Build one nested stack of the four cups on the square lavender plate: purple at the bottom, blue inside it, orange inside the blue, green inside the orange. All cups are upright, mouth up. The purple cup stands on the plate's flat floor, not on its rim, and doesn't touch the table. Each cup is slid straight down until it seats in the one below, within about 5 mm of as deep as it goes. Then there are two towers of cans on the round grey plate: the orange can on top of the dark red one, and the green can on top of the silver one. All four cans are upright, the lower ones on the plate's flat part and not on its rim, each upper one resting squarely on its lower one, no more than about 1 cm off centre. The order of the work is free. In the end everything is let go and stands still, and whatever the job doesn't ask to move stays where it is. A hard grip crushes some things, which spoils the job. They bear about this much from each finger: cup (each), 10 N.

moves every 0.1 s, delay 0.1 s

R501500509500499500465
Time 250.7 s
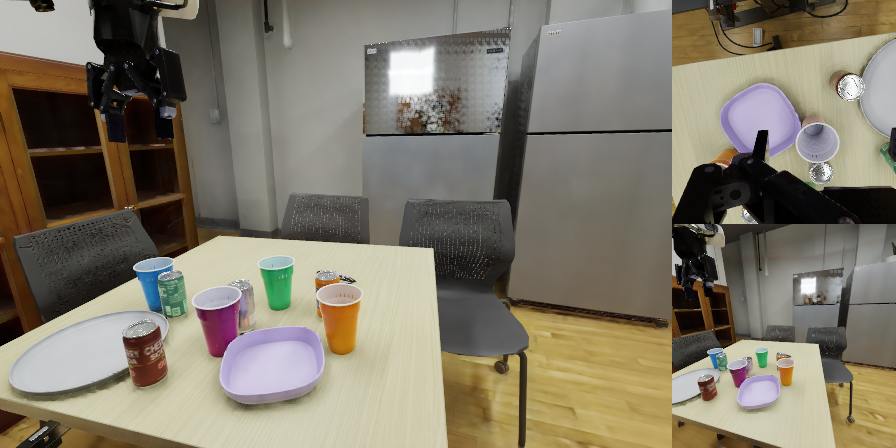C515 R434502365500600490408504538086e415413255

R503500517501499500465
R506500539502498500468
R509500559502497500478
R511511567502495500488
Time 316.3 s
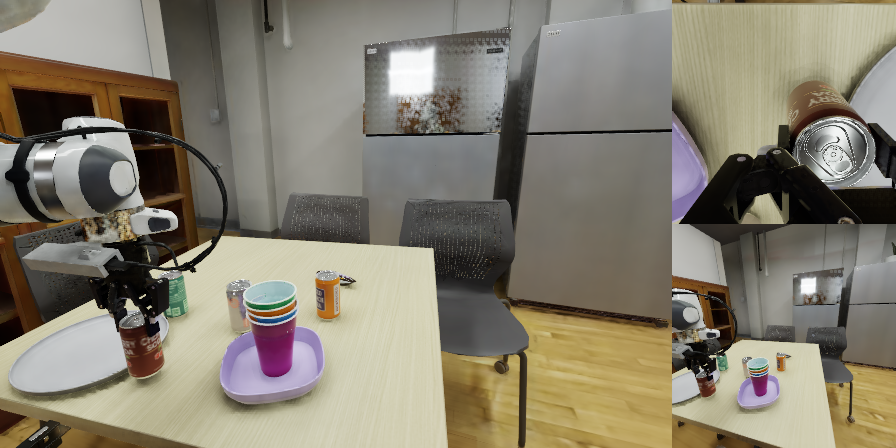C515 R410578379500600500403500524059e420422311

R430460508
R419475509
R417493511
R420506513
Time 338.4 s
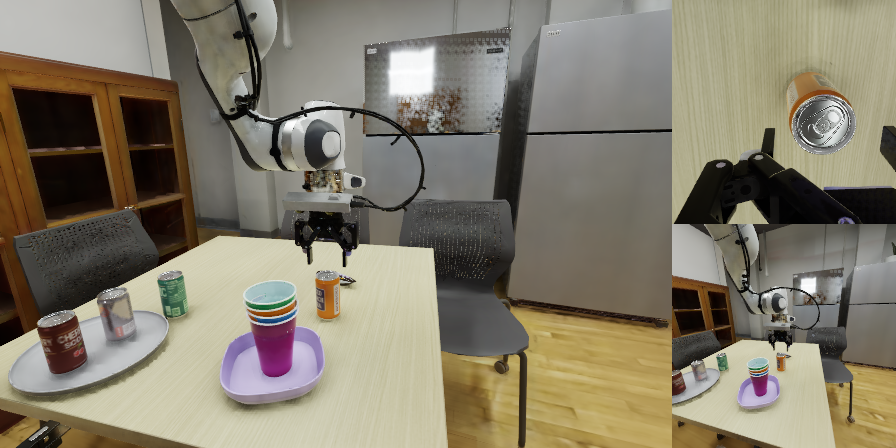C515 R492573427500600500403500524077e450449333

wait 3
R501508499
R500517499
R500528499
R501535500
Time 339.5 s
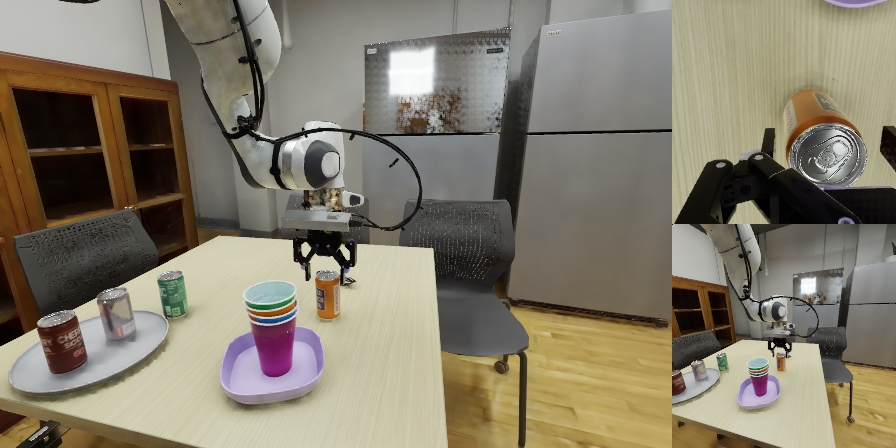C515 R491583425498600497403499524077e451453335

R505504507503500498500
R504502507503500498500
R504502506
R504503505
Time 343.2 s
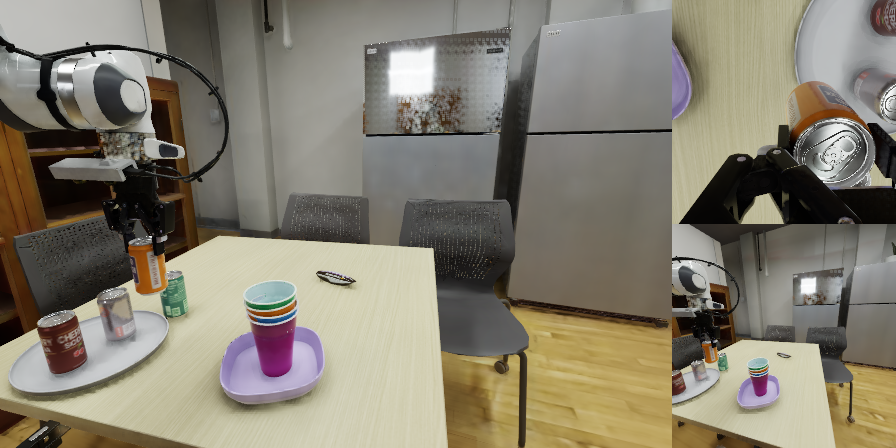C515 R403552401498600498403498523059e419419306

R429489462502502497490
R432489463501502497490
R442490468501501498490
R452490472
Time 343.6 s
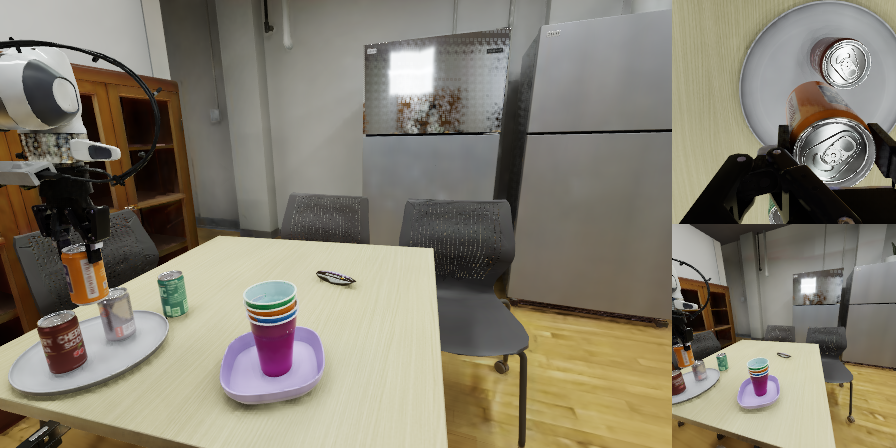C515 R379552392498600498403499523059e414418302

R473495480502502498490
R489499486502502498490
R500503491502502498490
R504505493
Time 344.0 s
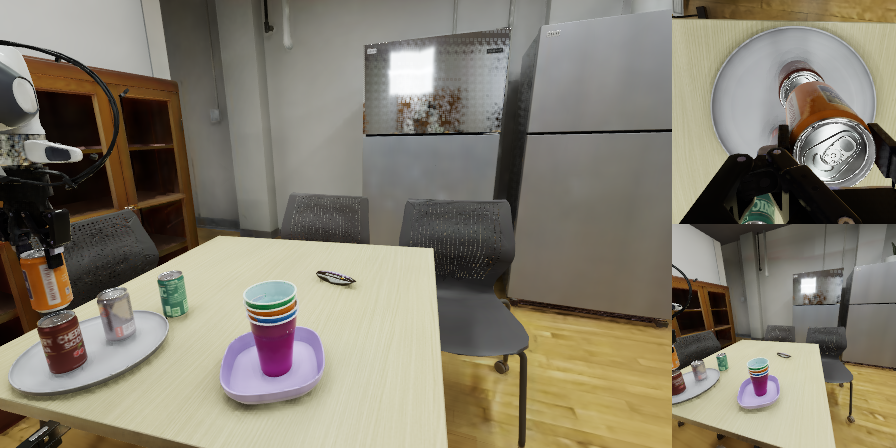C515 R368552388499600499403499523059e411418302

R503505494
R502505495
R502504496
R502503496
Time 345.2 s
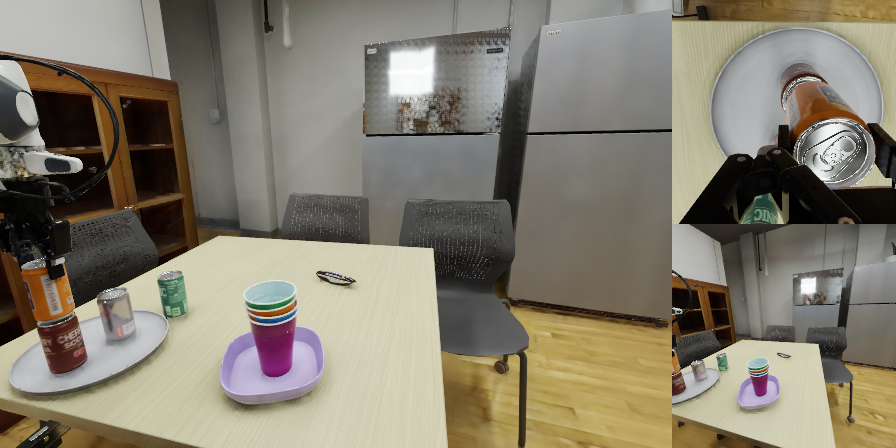C515 R368557387499600499403500524059e411419304

R502495497
R501495497
R501496498
R500497498
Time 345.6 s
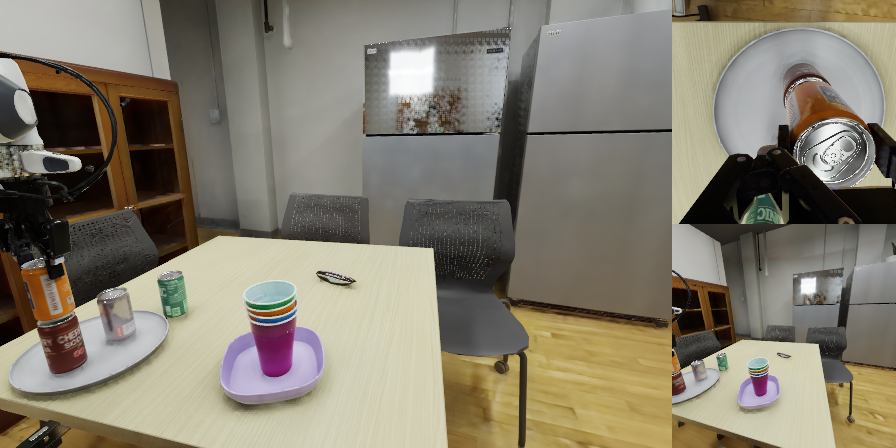C515 R369556386500600500403500524059e411419303

hold
hold
hold
hold
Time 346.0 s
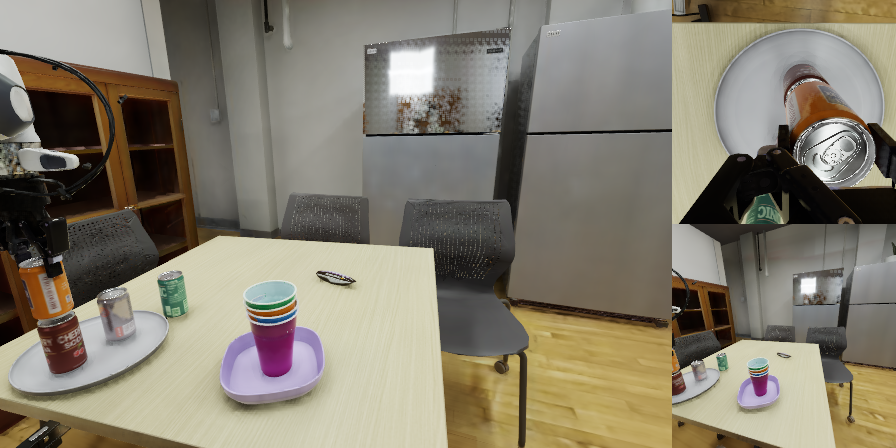C515 R369555386500600500403500524059e411418302

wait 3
R499502501
R500504501
R500505501
R500506501
R499506501
R499507501
R499507502
R499507502
R499506503500500500519
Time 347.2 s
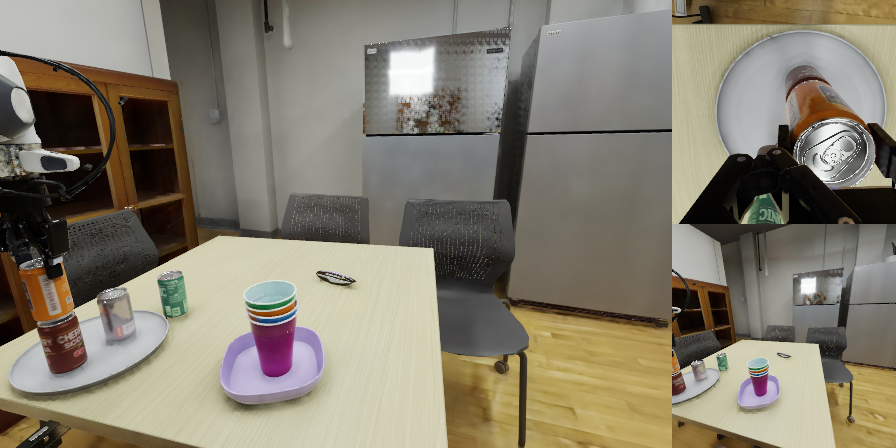C515 R369556385500600500403500524059e411418302

R499505503500500500519
R499505503500500500519
R499505503500500500513
R499505503
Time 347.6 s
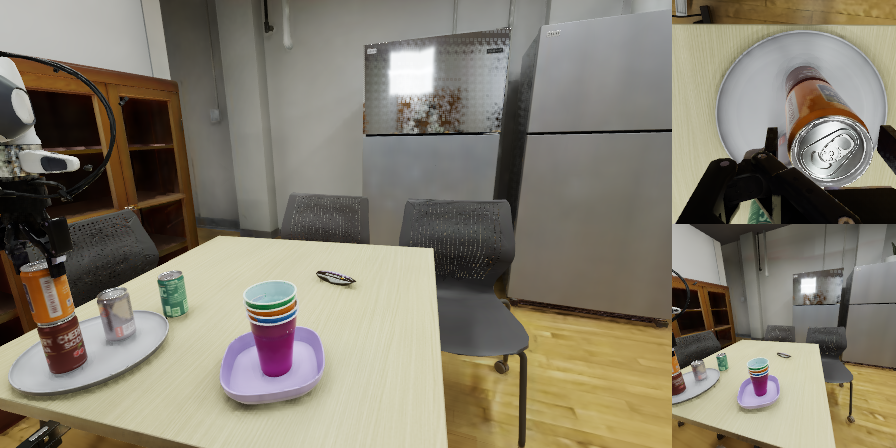C515 R369556385500600500403500524076e411418302

R499505503
R499504502
R499503502
R499501502
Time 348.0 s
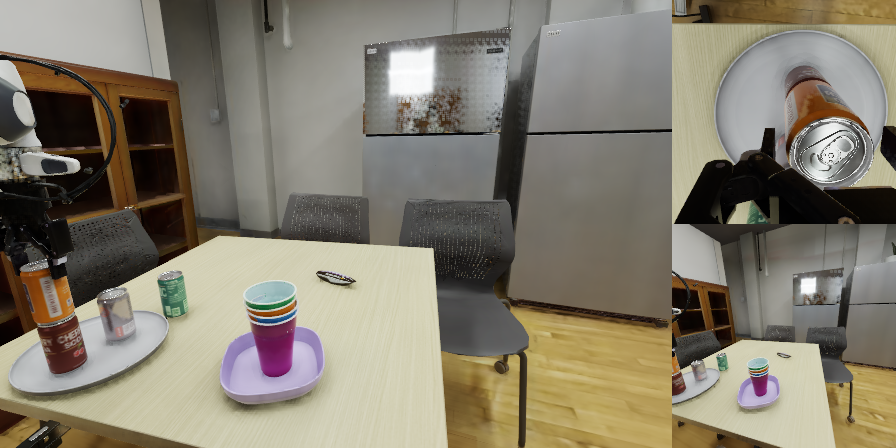C515 R369557385500600500403500524078e411419303

hold
hold
hold
R501490499
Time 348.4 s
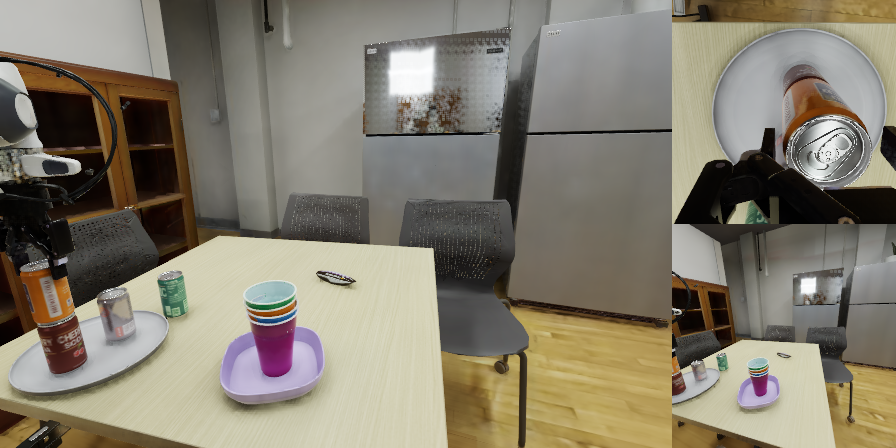C515 R369557386500600500403500524078e411419304

R501481499
R501462498
R502444496
R505440498
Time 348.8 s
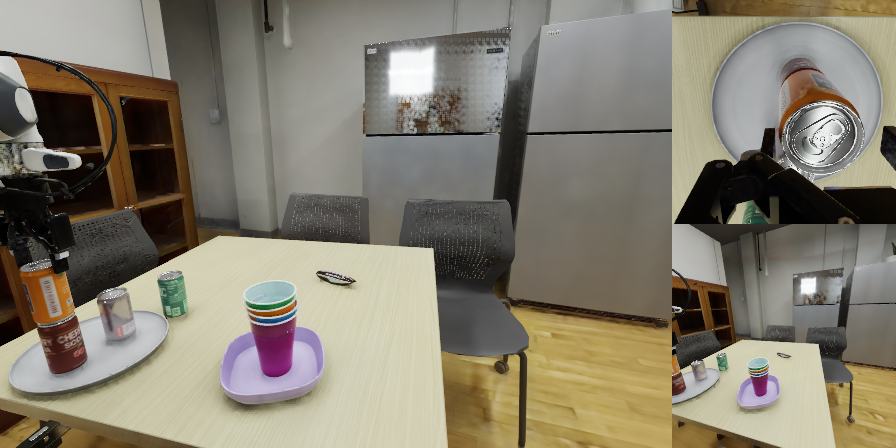C515 R369552388500600501403500525078e411418301

R507443499
R518461517
R529477534497498501500
R540490553497498502500
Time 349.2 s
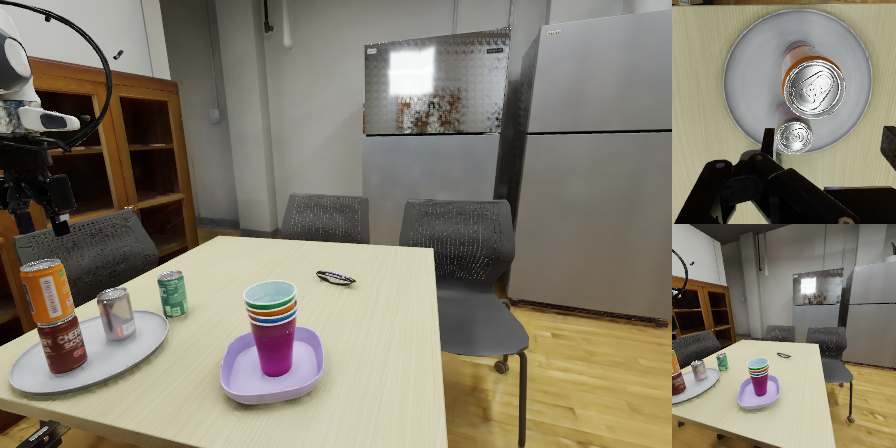C515 R371539393501600503403501526078e412416296

R545498566496498502500
R544509573496498501500
R541518575496497501500
R534537569496497500500
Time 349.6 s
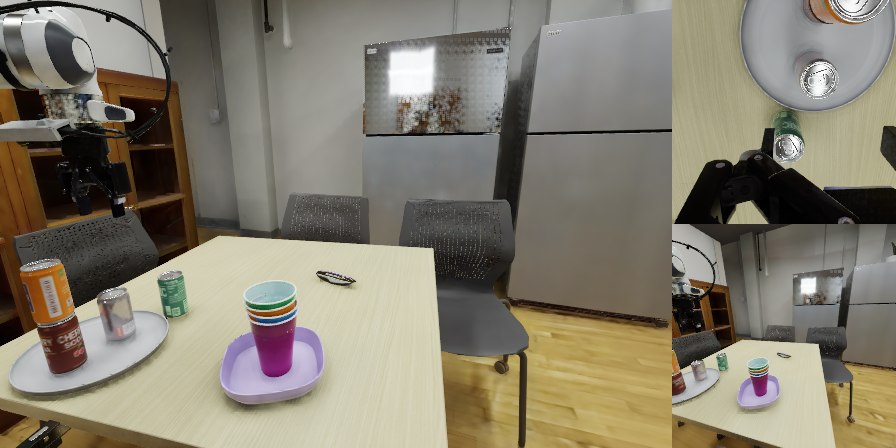C515 R386537411501600504404500527078e415420305

R529552563495496501500
R519567548496496501500
R512576537496496501500
R504571526498497501500
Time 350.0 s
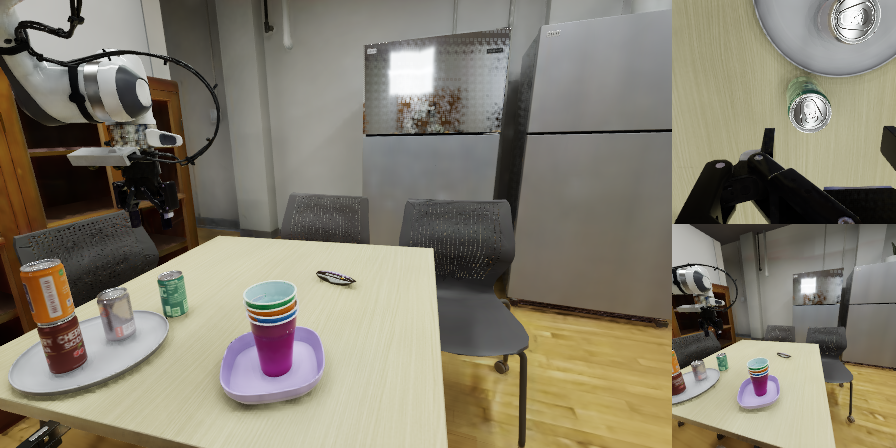C515 R397551428501600501404501527078e418430323

R499563517499497501500
R497544511500497501500
R496528508500497501500
R496511506
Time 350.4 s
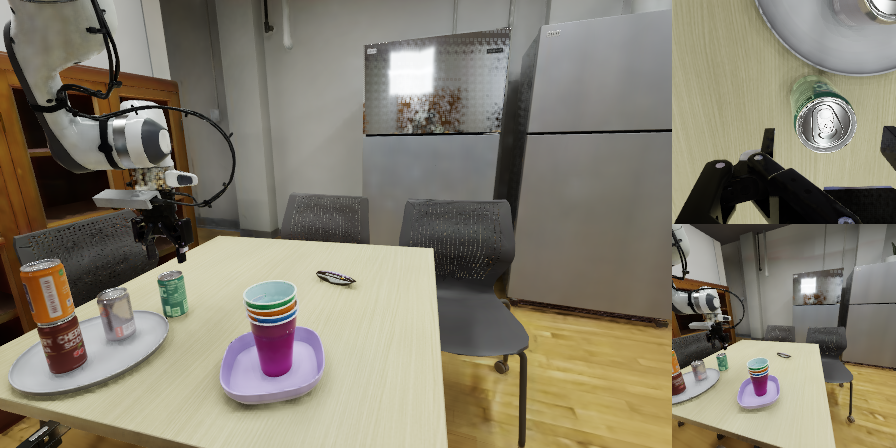C515 R399571432500600499404501526078e419441334

R496501504
R497497503
R497497501
R497498500
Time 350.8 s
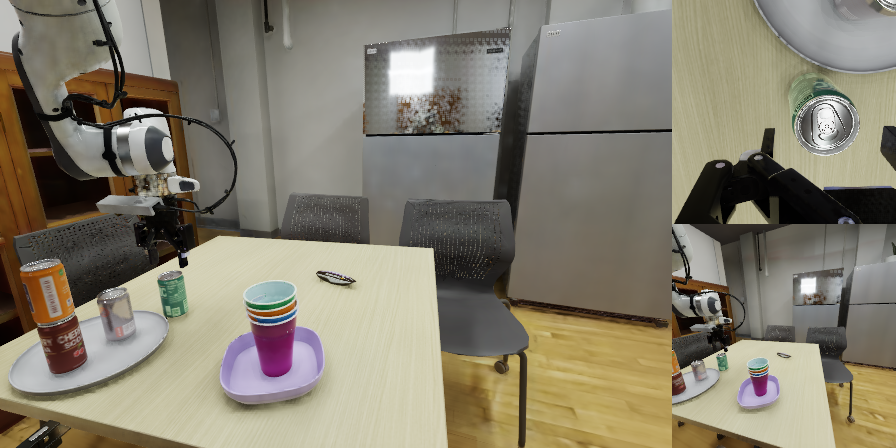C515 R399573433500600499404500527078e419443336

R497498499
R497498499
R497498499
R498499499
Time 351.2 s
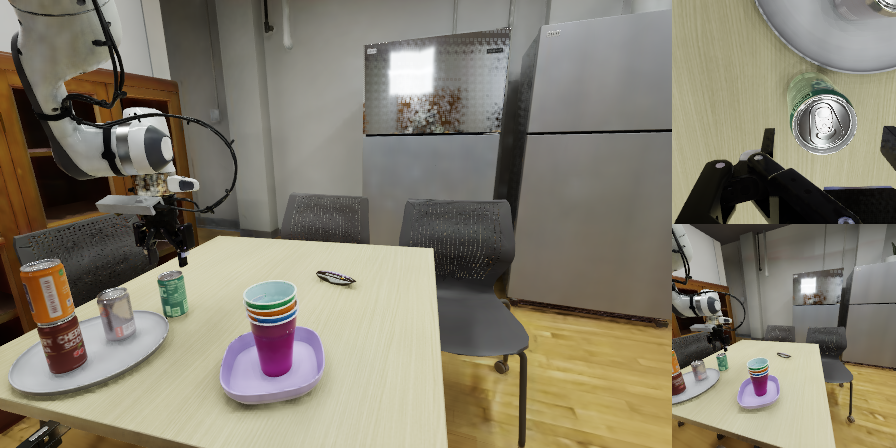C515 R398573434500600499403500524078e419443336

hold
hold
hold
hold
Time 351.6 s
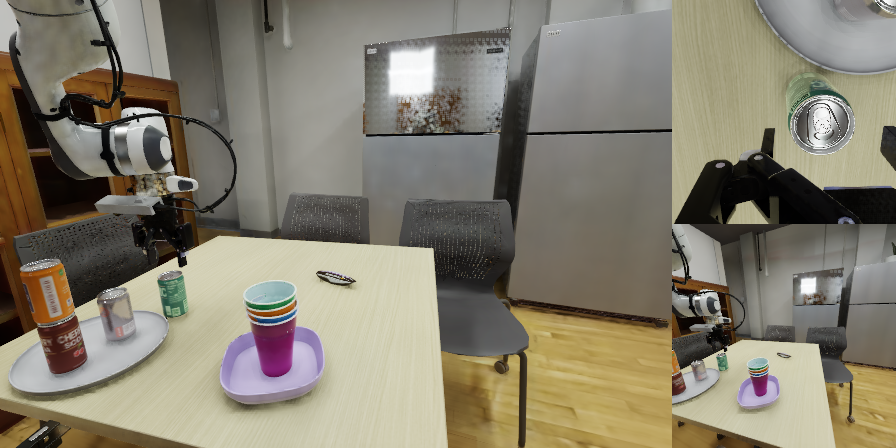C515 R398573434500600499403500524078e418443336

hold
hold
hold
hold
hold
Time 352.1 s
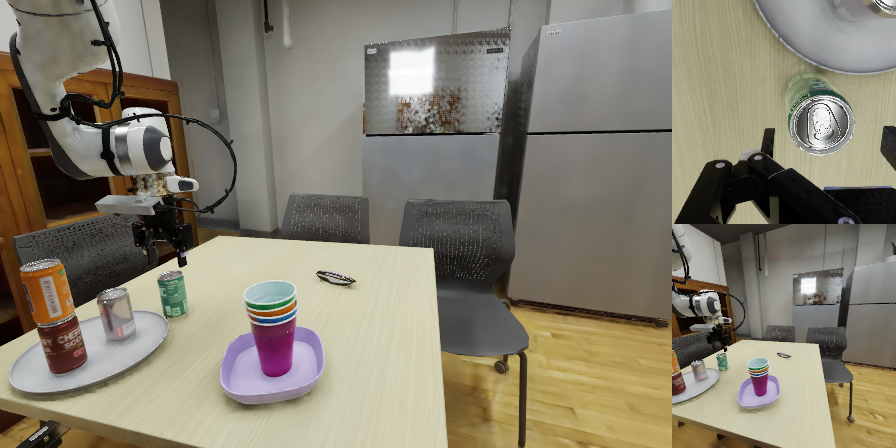C515 R398573434500600499403500524078e418443336

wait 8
R501509499
R501518499
R501528499
R500537501
R499536503
R498532504
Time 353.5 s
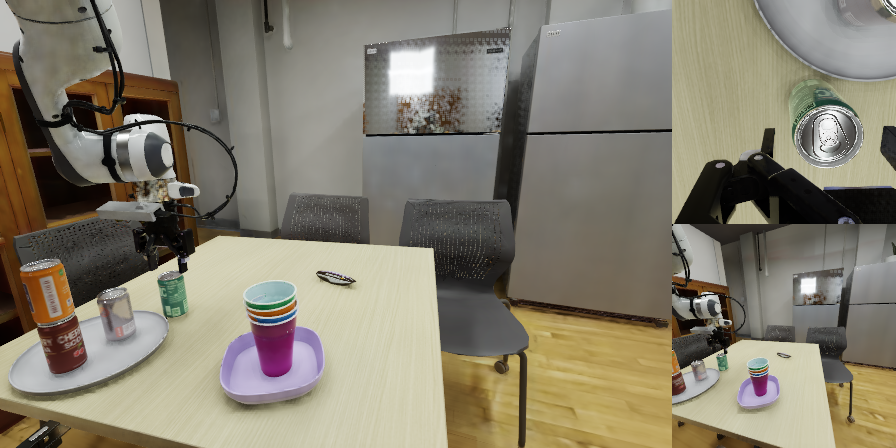C515 R399577432500600498403500524078e418445337

R498523506
R499514507
R499509508
R499507509
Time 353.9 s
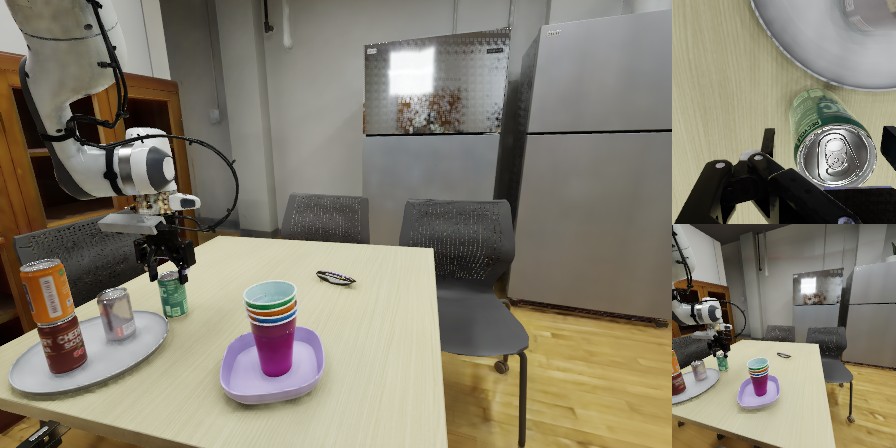C515 R398583431500600498403500524078e418448339

R499507509
R499507508
R499507507502500499460
R500506505501500499460
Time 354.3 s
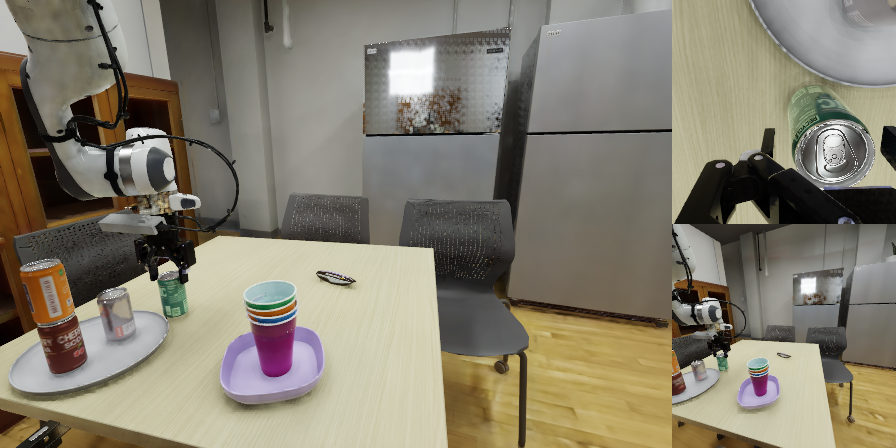C515 R398583432499600499403500524077e418448339

R500504503501500499460
R501502502501500499460
R501500501500501500460
R501500500500501500460
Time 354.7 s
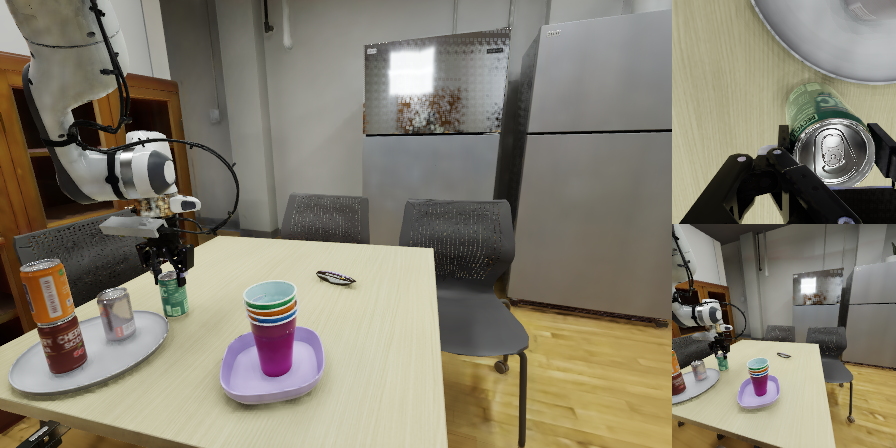C515 R398584433500600500403500523059e418449340

R501500500500501500460
hold
hold
hold
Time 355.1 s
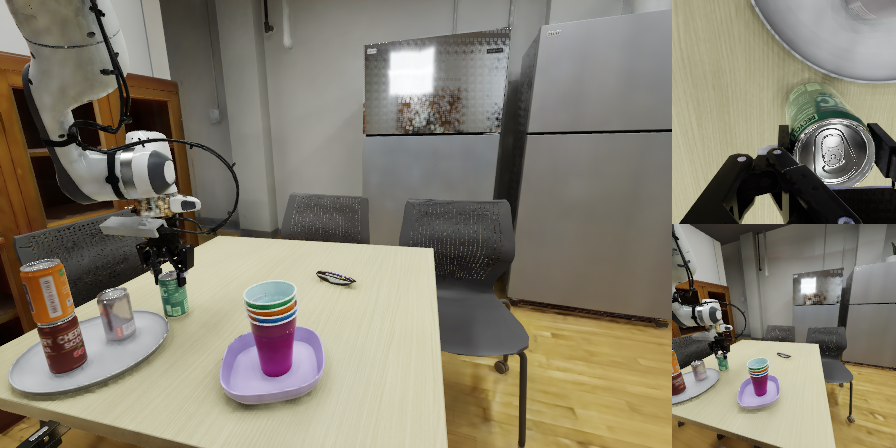C515 R398584434500600500403500524058e418449340

hold
R501491499
R501482499
R500457499
R499433497
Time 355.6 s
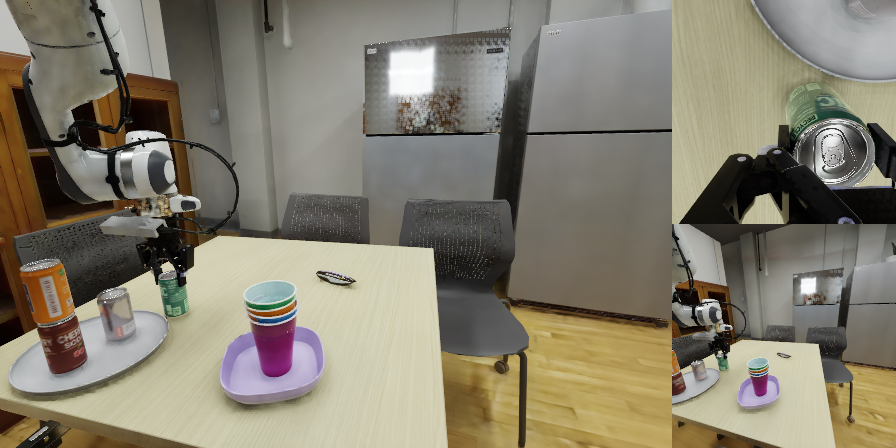C515 R398584434500600500403500524058e418448339

R496411490
R491397481
R481402465
R472412450497500502490
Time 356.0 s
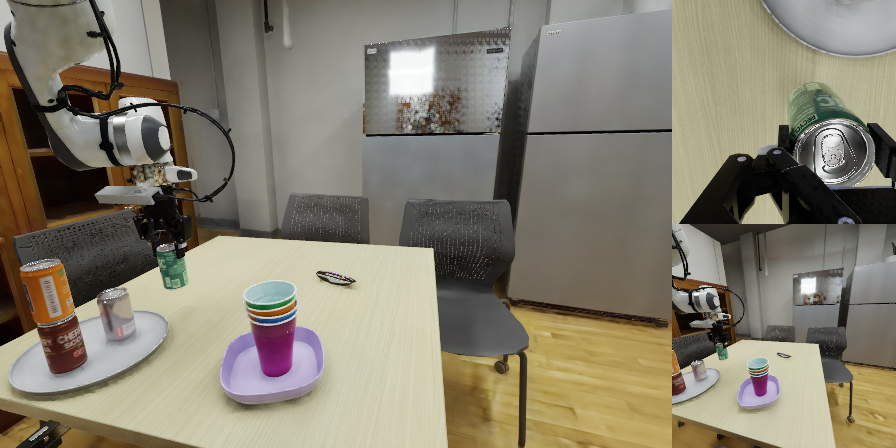C515 R398564437501600502403501524058e417441333

R462441433497500502490
R455465421496500501490
R458490423496500501490
R463505430497500501490
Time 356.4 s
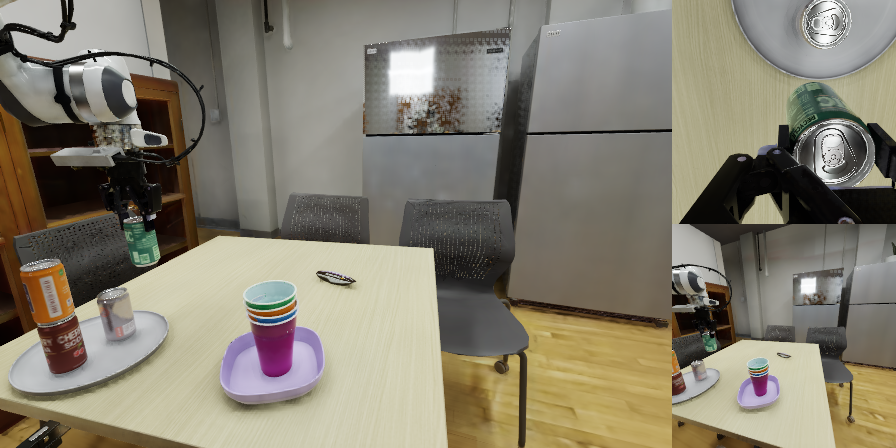C515 R385548423501600501403501524058e415429321

R478510451
R490510468
R499506481
R501502488
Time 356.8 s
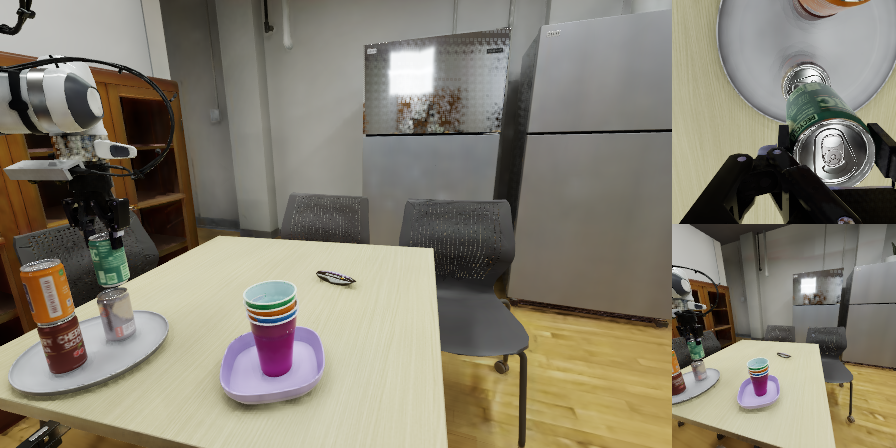C515 R379553413501600499403501523058e413426317

R501500491
R500499493
R500499494
R499500494
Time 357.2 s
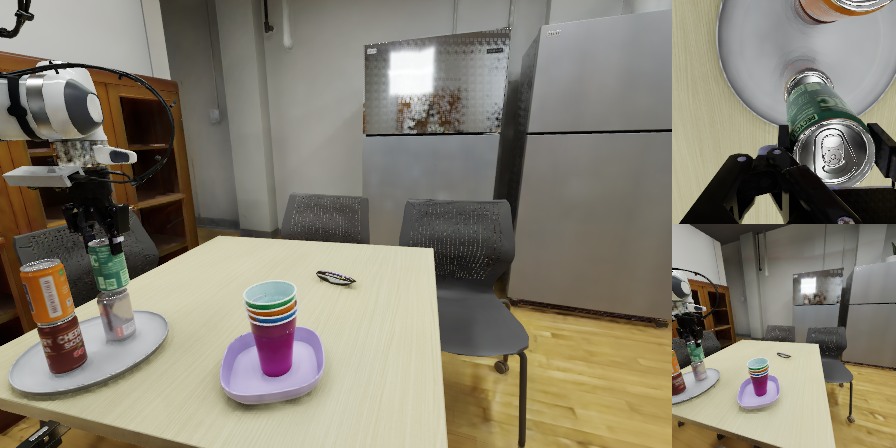C515 R379555412501600499403501524058e413426318

R499499494
R499499495
R500497495
R500496495
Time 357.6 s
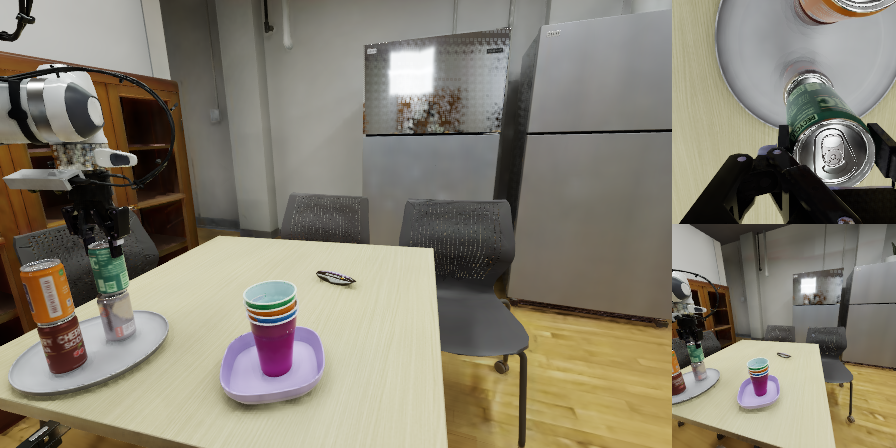C515 R379557411501600499403501524058e413427318

R500496495
R500496495
R500496495
R500496494
R500496494
R500496495
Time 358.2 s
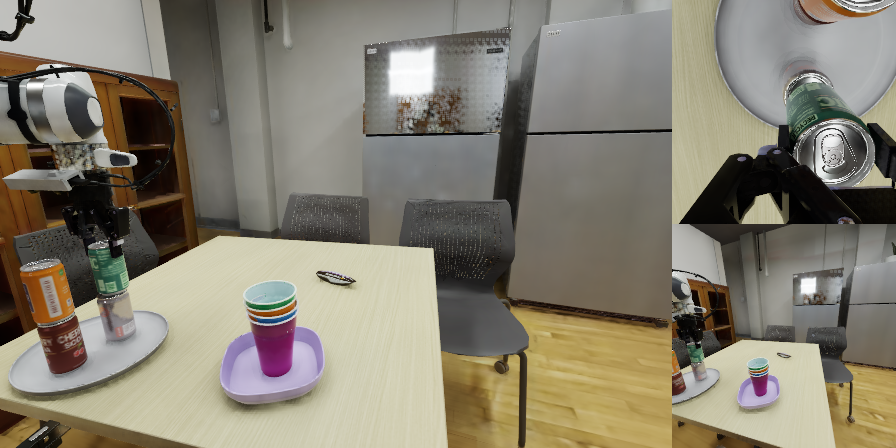C515 R379557411500600500403500524058e413427318

R500496497
R500496499
R499497500
R499498501
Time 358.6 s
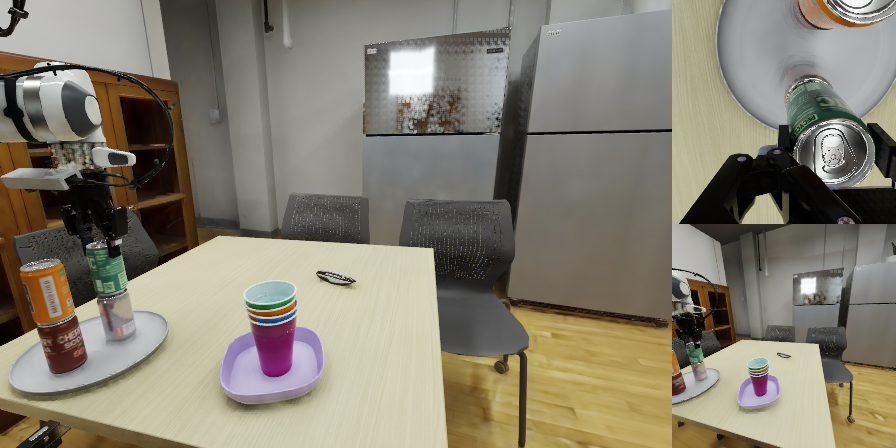C515 R379556410500600500403500525058e413426317

hold
hold
hold
R499502500
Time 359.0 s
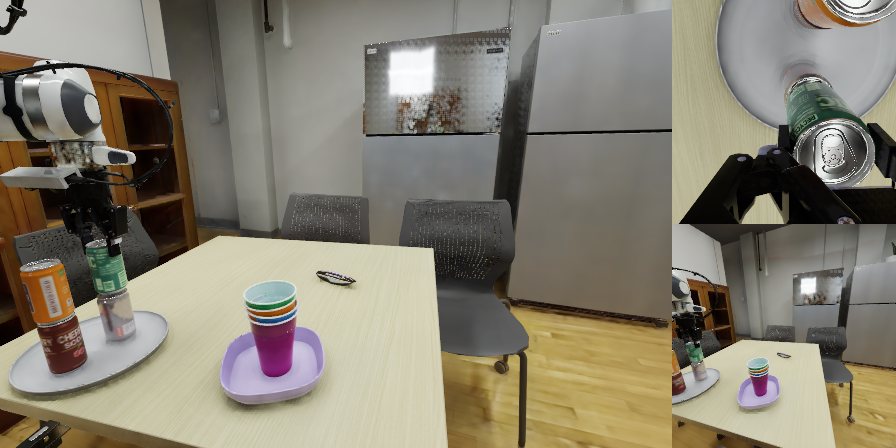C515 R379555410500600500403500524058e413426316

R499503500
R500504500
R499505501
R499506501
R499506501
R499506502
R499506502
R499506503500500500519
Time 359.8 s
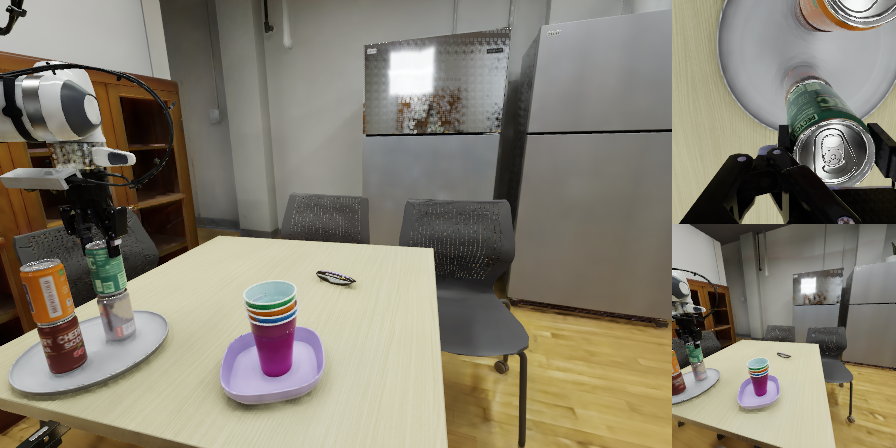C515 R379556409500600500403500524058e413426316

R499506503500500500519
R499505503500500500519
R499505503500500500513
R499506502
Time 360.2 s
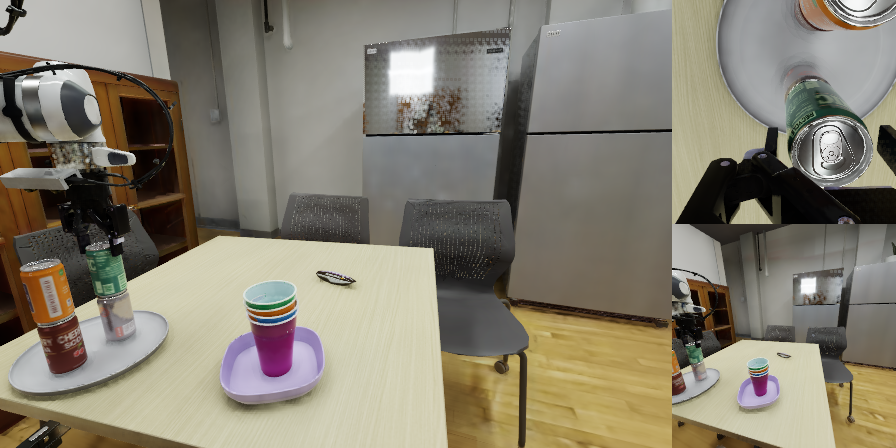C515 R379556410500600500403500524076e413426316

R499506502
R500505502
R500503502
R500500503
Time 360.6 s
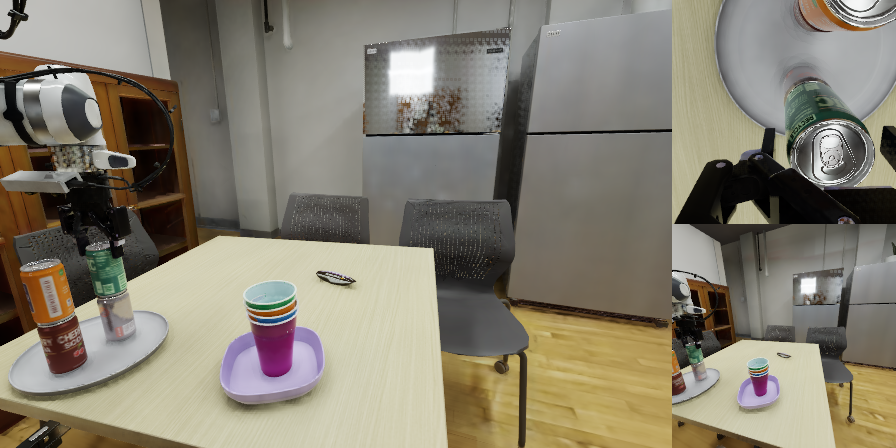C515 R379557410500600499403500524077e413426317

R500499503
R501498502
hold
R501492499
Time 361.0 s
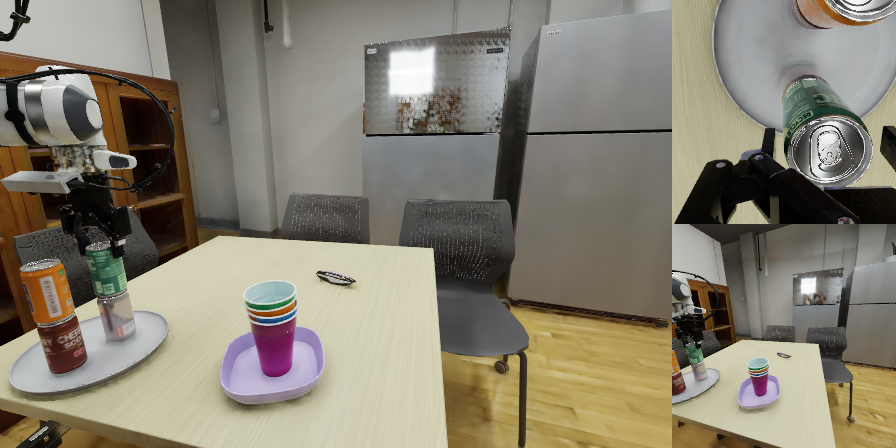C515 R379557410499600500403499524077e413426317

R501485499
R501467498
R502450496
R502441493
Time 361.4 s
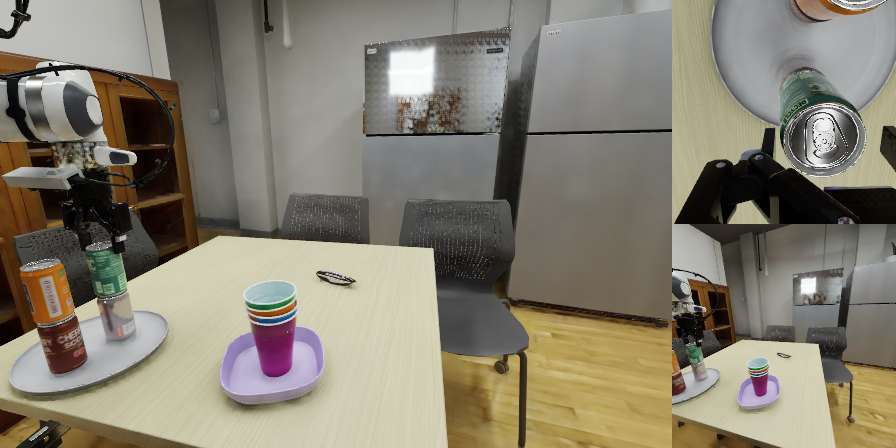C515 R378554412499600501403499524077e413426316

R502439490
R501452488
R501466487
R501481487
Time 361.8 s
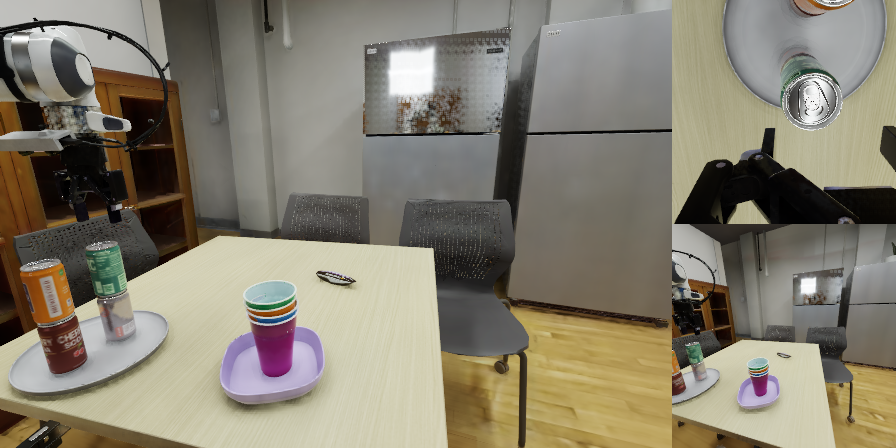C515 R379539413501600502403500524077e413422310

R500491488
R500495489497500501500
R500496489
R500496490
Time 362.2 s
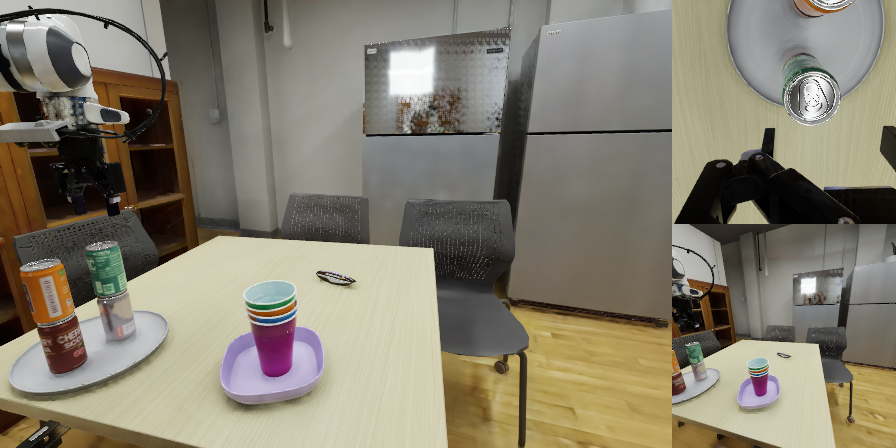C515 R379537413501600502403501524077e413421308

R499496490
R500495491
R500495493
R501496495
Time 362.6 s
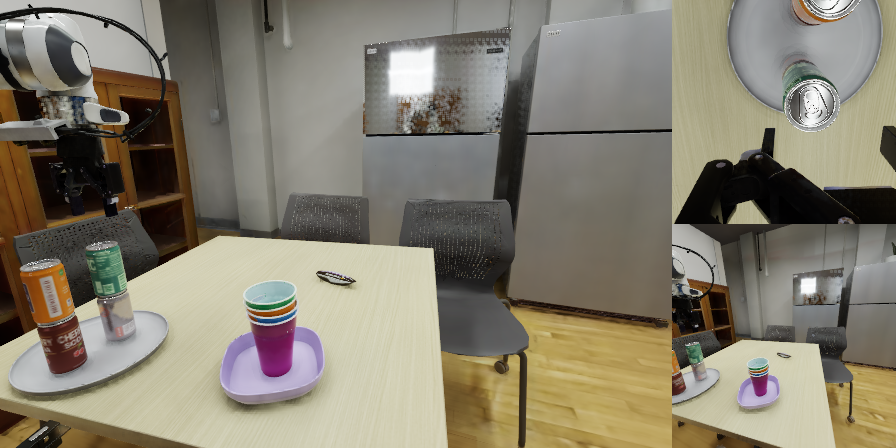C515 R379536411500600500403500524077e414421308

R501498497
R501500498
R501502498
R500502499
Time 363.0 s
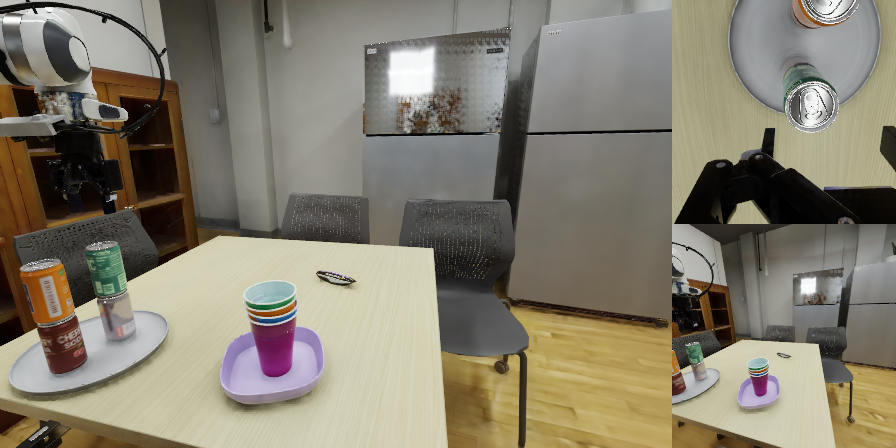C515 R379535410500600499403500524077e414420307

hold
hold
hold
hold
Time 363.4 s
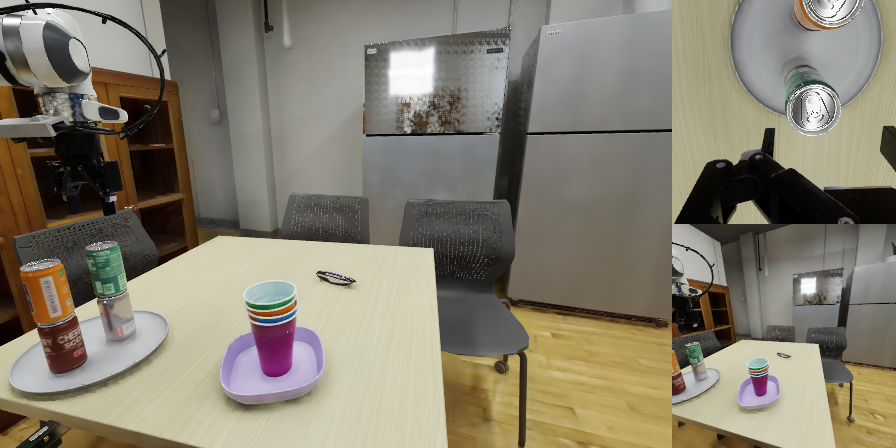C515 R379536410500600499403500524077e414420307

hold
hold
hold
hold
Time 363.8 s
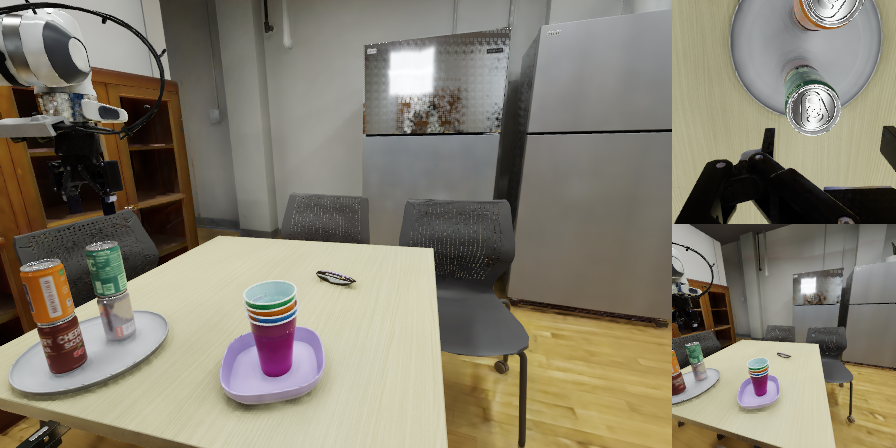C515 R379535410500600499403500524077e414420307

hold
hold
hold
hold
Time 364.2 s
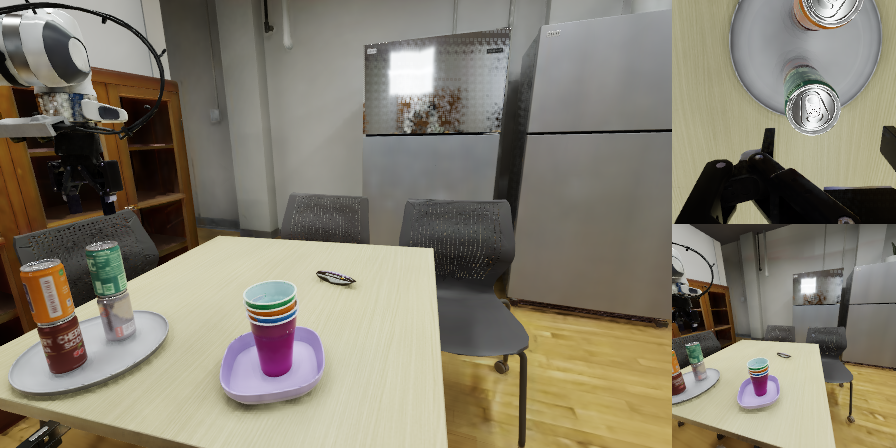C515 R379535410500600499403500524077e414420307

hold
hold
hold
hold
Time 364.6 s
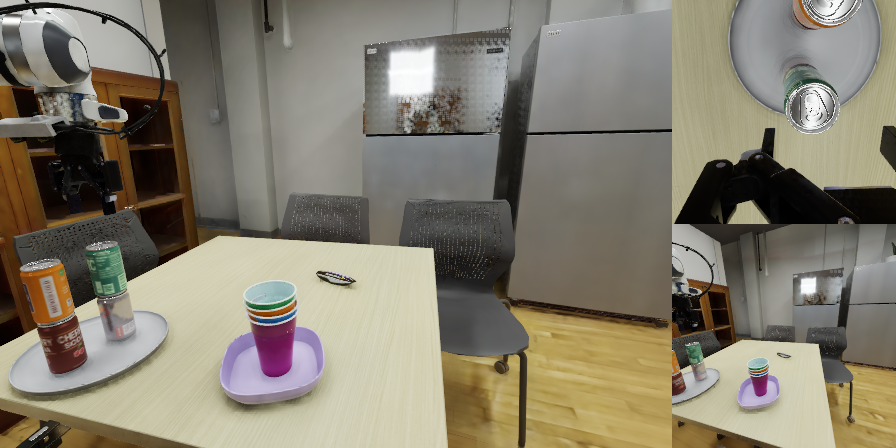C515 R379535410500600499403500524077e414420307

done
